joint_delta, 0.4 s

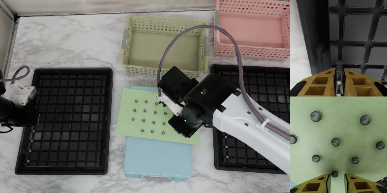R joints 43 106 85 -71 0 -1, 253 -81 104, -2 -1 -100, 67 -74 0, 18. L joints 21 103 66 -54 -1 21, 291 413 39, 0 0 -100, -2 -100 0, 7. Camera 145 32 694, 32 0 -95, -3 -100 -1

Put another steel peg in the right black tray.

R504500487517500513499 L499501484520497508495
